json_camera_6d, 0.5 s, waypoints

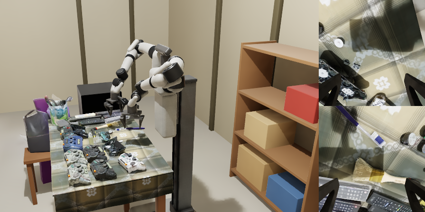R -279 39 1983, 0 95 33, -67 24 -70, 89. L -154 119 1769, 0 94 35, 99 5 -11, 84. Base. Camera 830, 0 -94 -34
{"right": {"position": [-0.279, 0.039, 1.983], "rotation": [0.743, 0.220, -0.632, -0.669, 0.240, -0.703], "gripper": 0.089}, "left": {"position": [-0.154, 0.119, 1.769], "rotation": [0.118, -0.345, 0.931, 0.993, 0.045, -0.109], "gripper": 0.084}, "base": [0.000, 0.000, 0.000]}

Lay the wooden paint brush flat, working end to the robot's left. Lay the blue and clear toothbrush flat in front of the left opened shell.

{"right": {"position": [-0.304, 0.053, 2.004], "rotation": [0.995, 0.032, -0.092, -0.098, 0.339, -0.936], "gripper": 0.057}, "left": {"position": [-0.164, 0.104, 1.870], "rotation": [0.706, -0.251, 0.663, 0.709, 0.237, -0.664], "gripper": 0.036}, "base": [0.000, 0.000, -0.001]}
